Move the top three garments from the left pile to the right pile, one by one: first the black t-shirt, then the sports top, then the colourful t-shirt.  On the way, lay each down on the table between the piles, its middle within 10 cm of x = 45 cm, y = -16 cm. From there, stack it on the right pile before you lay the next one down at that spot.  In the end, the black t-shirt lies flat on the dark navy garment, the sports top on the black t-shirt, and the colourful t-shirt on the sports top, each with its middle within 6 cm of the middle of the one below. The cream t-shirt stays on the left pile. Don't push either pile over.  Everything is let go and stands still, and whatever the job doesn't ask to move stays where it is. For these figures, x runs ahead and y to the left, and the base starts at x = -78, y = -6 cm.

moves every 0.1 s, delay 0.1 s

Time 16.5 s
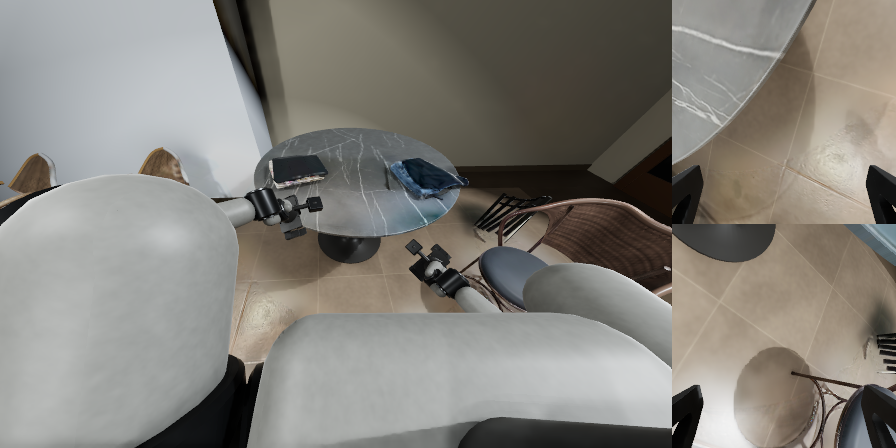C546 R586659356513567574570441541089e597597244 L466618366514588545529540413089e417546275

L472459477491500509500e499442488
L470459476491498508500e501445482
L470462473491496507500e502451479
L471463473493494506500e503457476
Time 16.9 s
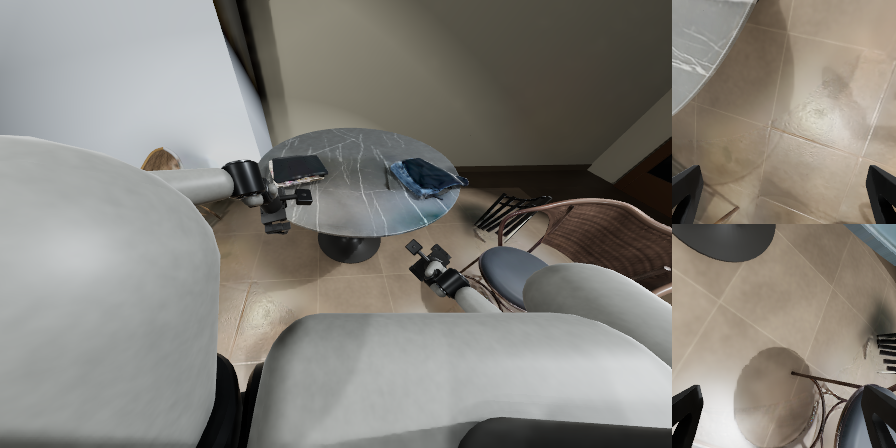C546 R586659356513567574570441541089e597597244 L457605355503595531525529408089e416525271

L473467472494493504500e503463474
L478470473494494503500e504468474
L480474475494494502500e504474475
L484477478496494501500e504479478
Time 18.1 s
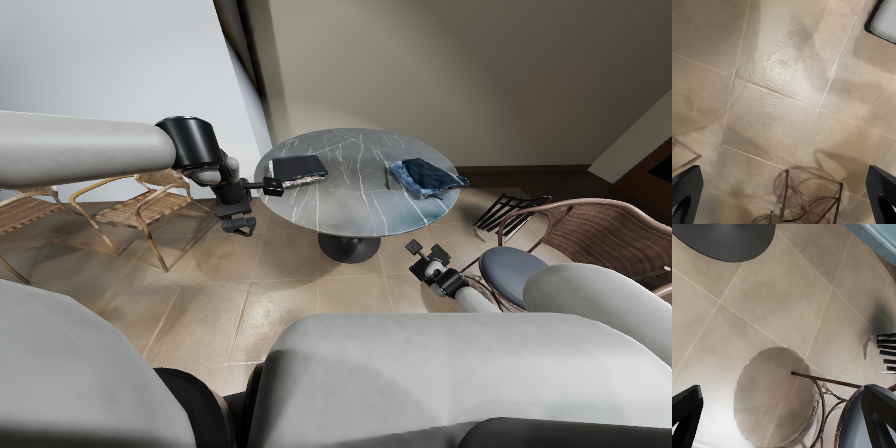C546 R586659356513567574570441541089e597597244 L442589337493598517536518408089e419506255

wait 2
R498498502e500498502
R493494506500497501500e502497506
R486487513501494501500e505493511
R478481520502491501500e508490518
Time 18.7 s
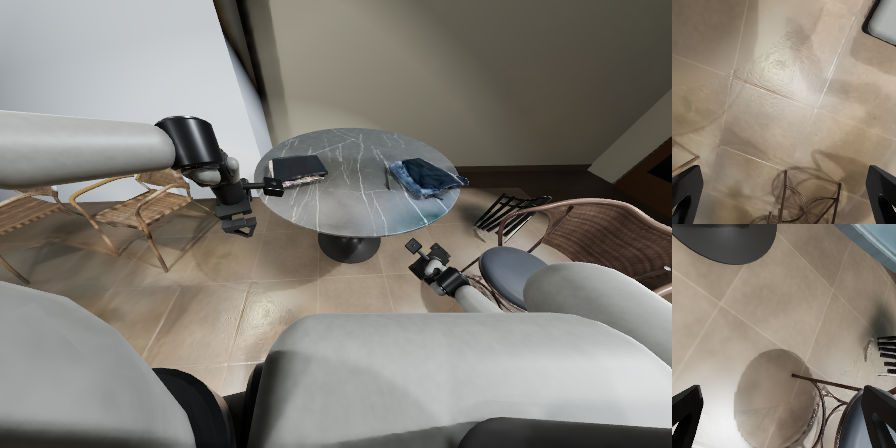C546 R584658357511566574569442542089e598596246 L442589337494598516536517408089e419506254

R472475525502488501500e511485524
R469469527501486501500e513481528
R467465526501484501500e514476530
R465462524501483500500e515471532
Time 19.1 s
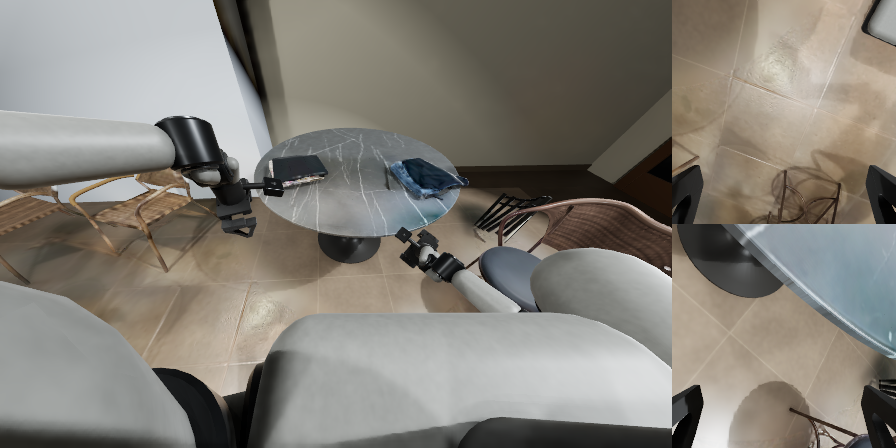C546 R572649367496565576562442553089e602591254 L442589337494598516536517408089e419506254

R465461520500482498500e516465533
R467459516499481496500e515460533
R472458511498481495500e515454531
R478460506497481493500e514449528
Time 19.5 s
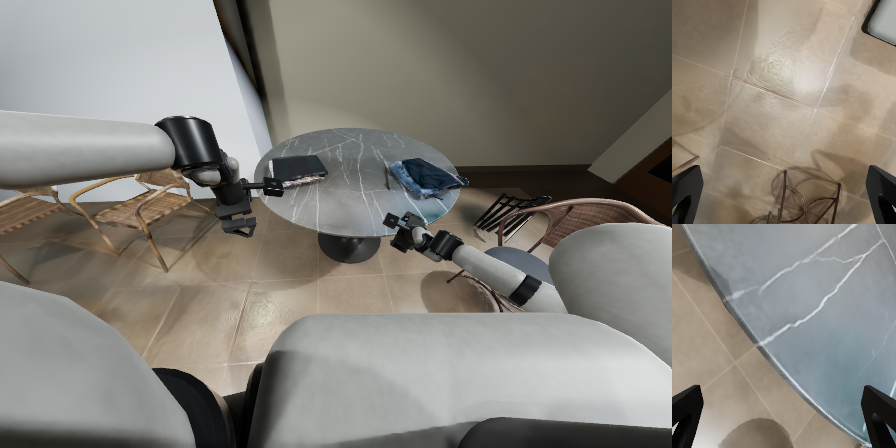C546 R556635373478567571544442569089e607578267 L442589337494598516536517408089e419506254

R485462500496482492500e513445523
R494463495495484490500e511442518
R504466490494486488500e509439512
R510467487494488488500e507438506
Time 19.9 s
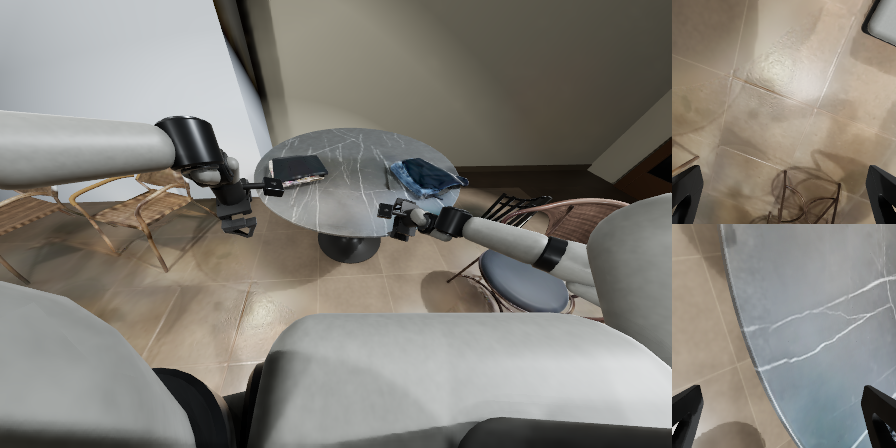C546 R549622371469575558518445581089e612557275 L442589337494598516536517408089e419506254

R518467485494490488500e505439499
R525468482493493487500e503440492
R531469480493496487500e501443486
R533469478493497488500e499447481
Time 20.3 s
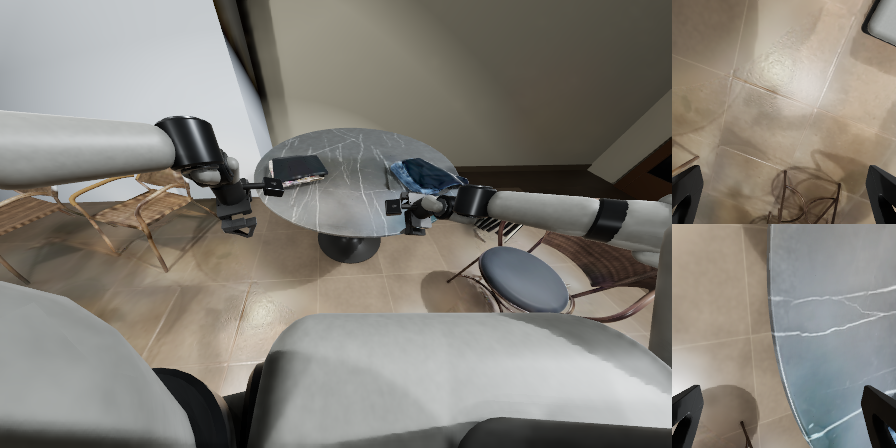C546 R555612363475586545498453588089e614534275 L442589337494598516536517408089e419506254

R535469477494499489500e498451476
R535470476494501491500e497456473
R534472475494502492500e496462471
R531473476495503493500e495467471
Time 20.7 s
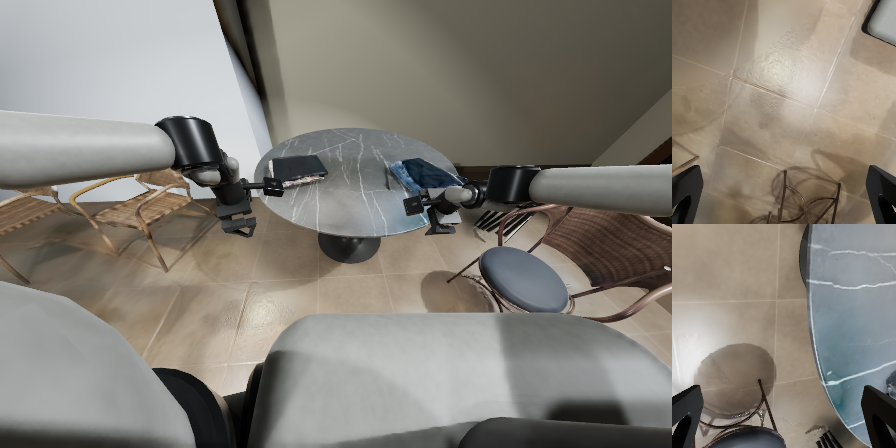C546 R568602352487593534490464593089e613516266 L442589337494598516536517408089e419506254

R528476477496503495500e495473471
R524479478496503496500e496478472
R523481481497504497500e496483474
R518484483498504498500e497487477
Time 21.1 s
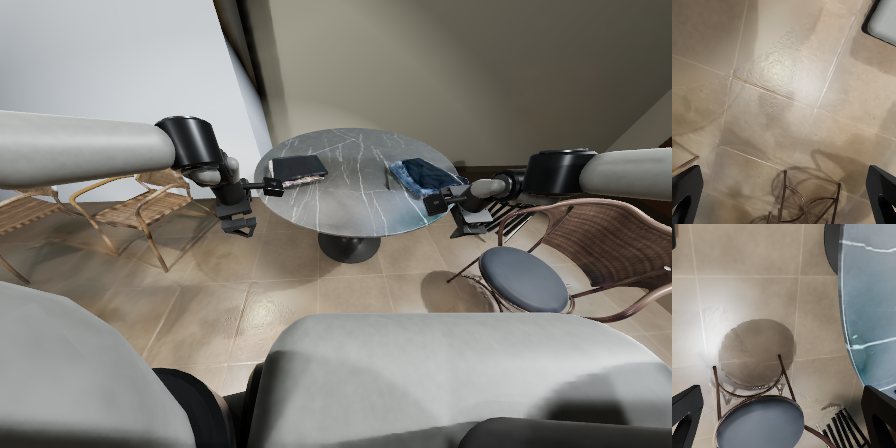C546 R578595342495596528490472595089e611507255 L442589337494598516536517408089e419506254

R515488486498504498500e497490482
R510492489498503499500e498493487
R505495493e499496492
R503497497e500498496
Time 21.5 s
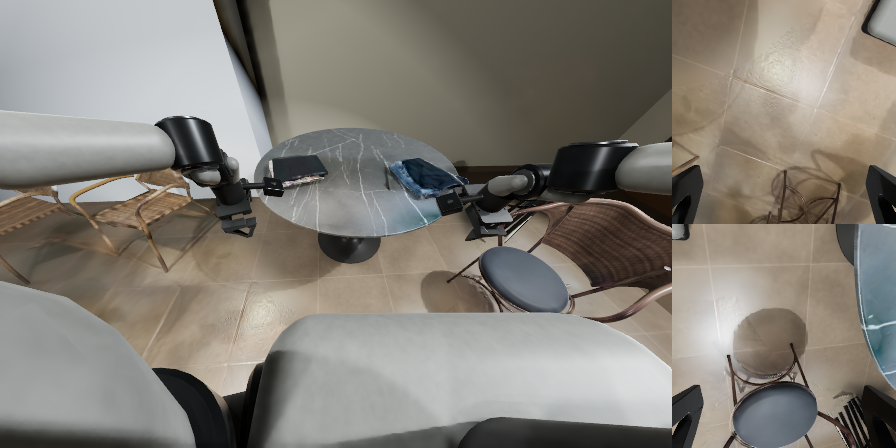C546 R583591337499597525493474596089e610503249 L442589337494598516536517408089e419506254

R501500497
R501500498
R501500498
hold
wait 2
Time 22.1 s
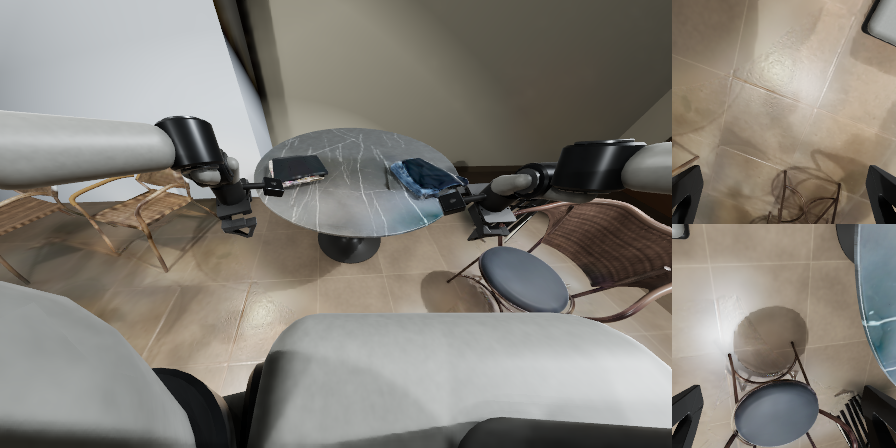C546 R584590337499597525494475597089e610503248 L442589337494598516536517408089e419506255

B505499500
B510498500
B514498500
B518497500
B518497500
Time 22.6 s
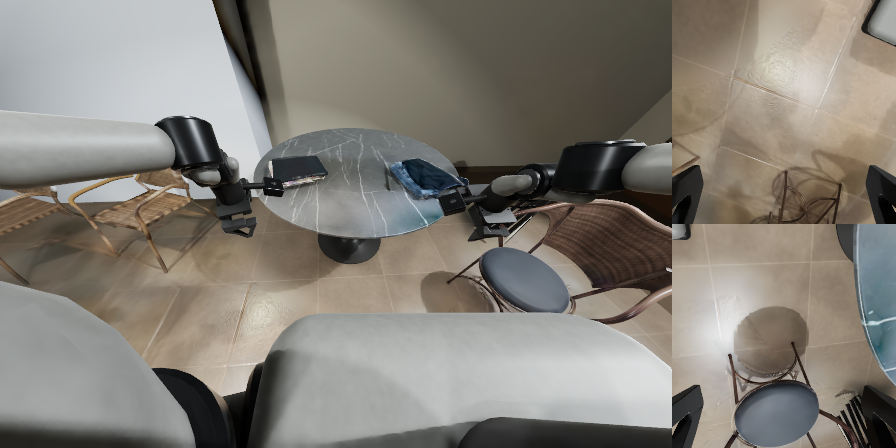C546 R584591337499597525494475597089e610503249 L442589337494598516536517408089e419506255

B519497500
B519497500
B519497500
B519497500
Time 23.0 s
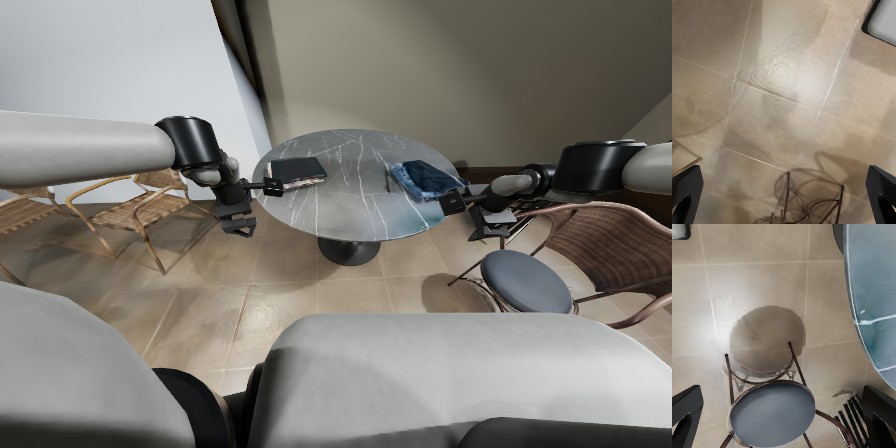C547 R582590336499597525494475597089e609503247 L441588336494598516536517408089e417505254

B519497500
B519497500
B519497500
B519497500
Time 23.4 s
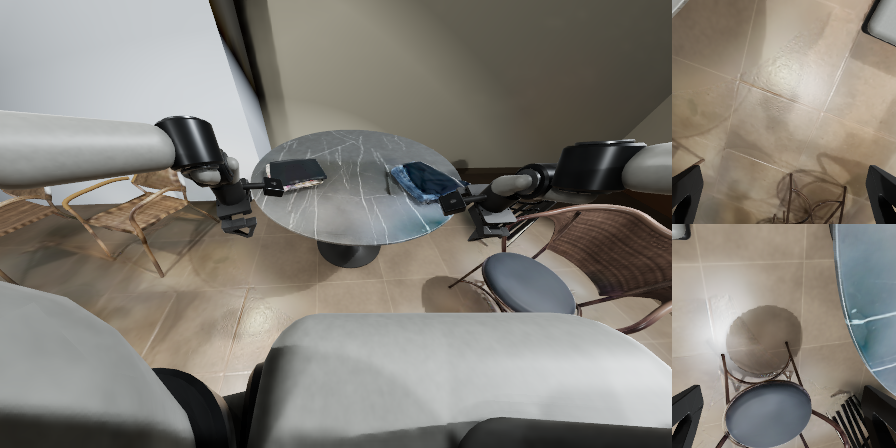C547 R584592334499597525495475597089e610504246 L442590336494598516536517408089e418507253

B519497500
B519497500
B518497500
B518497500
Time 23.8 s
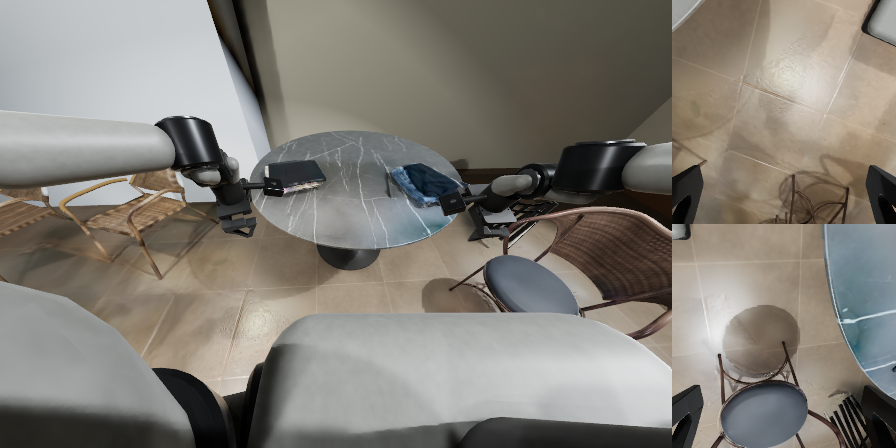C546 R589593336499597525495475597089e614506247 L447591338494598516536517408089e423508255

B518497500
B519497500
B519497500
B519497500
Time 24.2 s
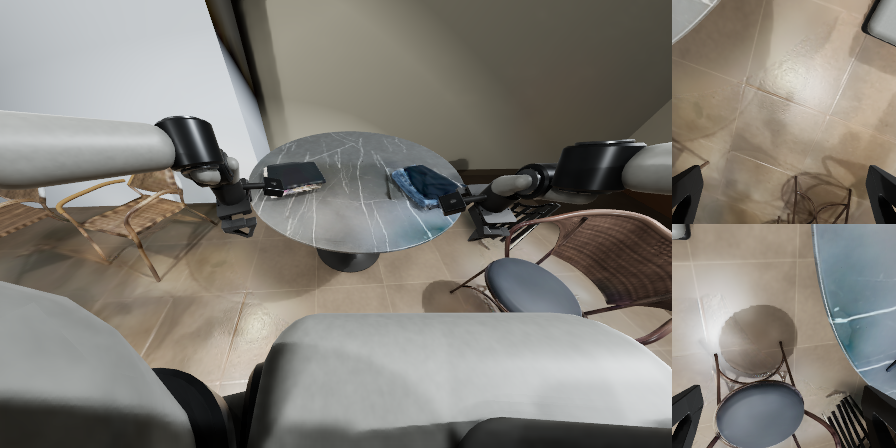C547 R585597337499597525494475597089e611510249 L443595337494598516537517409089e420512255

B519497500
B519497500
B519496500
B519496500
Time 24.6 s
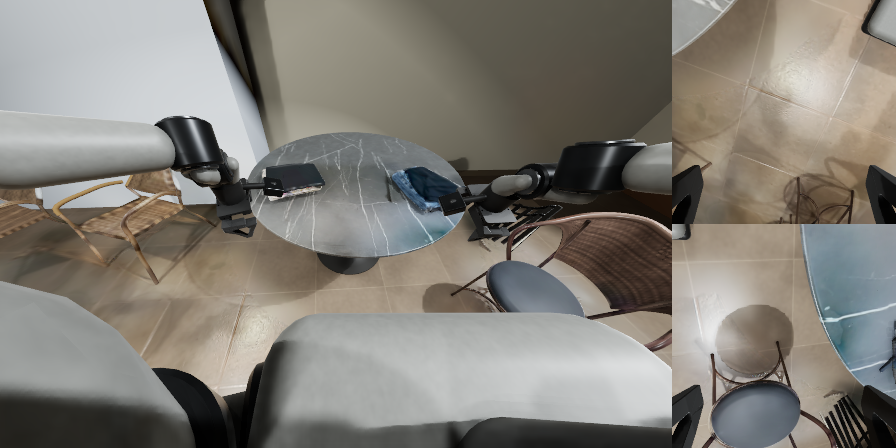C546 R585590337499597525495475597089e611503248 L443588338494598516536517408089e419505256

B519496500
B519497500
B519497500
B519497500
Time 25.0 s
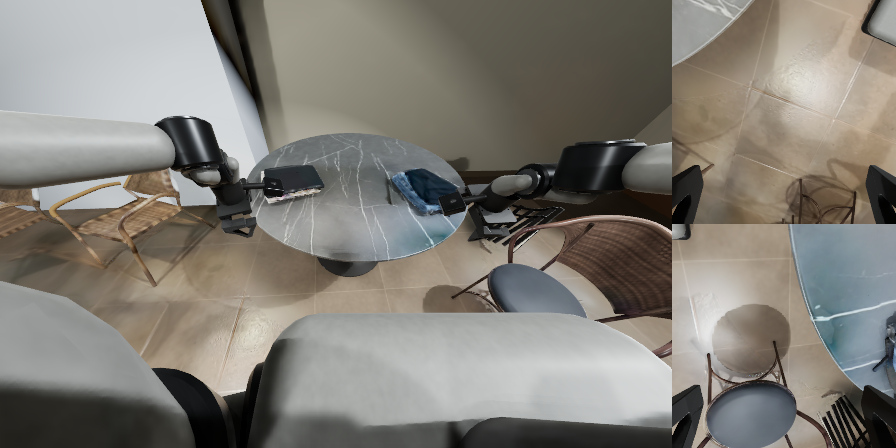C546 R584591340499597525495475597089e610504252 L443589341494598516536517408089e419506259

B519497500
B519497500
B519497500
B518497500
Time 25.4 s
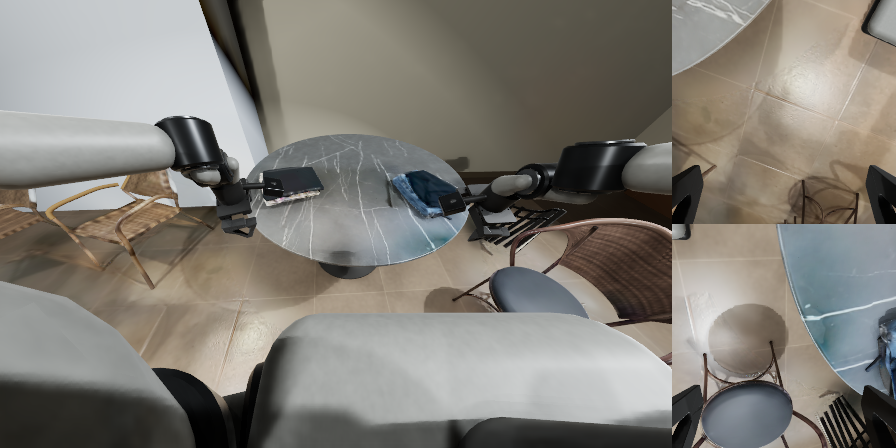C546 R583590337499597525494475597089e610503248 L441588337494598516536517409089e418505254

B518497500
B518497500
B519497500
B519497500
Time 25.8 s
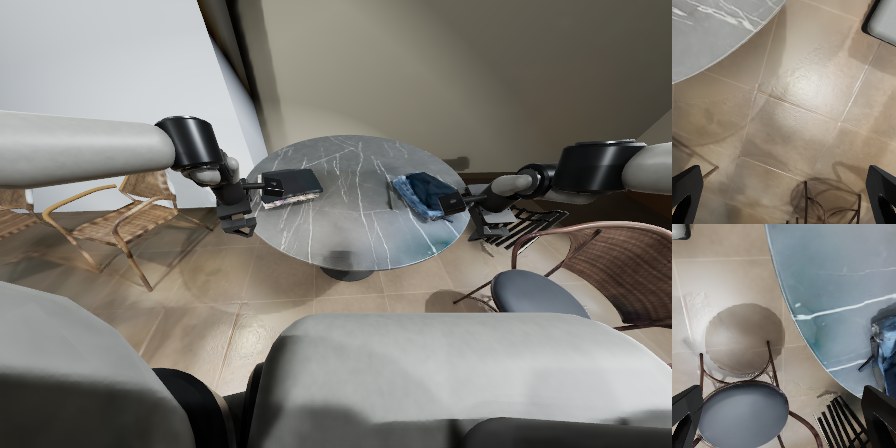C547 R584591338499597525494475597089e610504249 L442589338494598516536517408089e419506255

B519497500
B519497500
B519497500
B519497500
